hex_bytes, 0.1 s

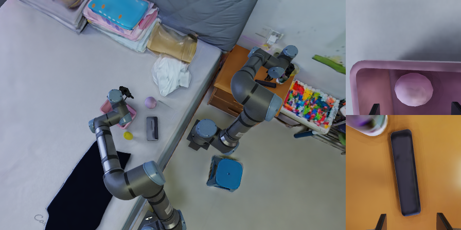R 658 1341 664, 0 100 0, -33 0 -94, 58. L -369 1339 451, -21 96 16, 75 26 -61, 79. Camera 1445, 0 96 27, 100 0 0

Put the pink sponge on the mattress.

8008008008008008005788017FB8467F78017F92CF
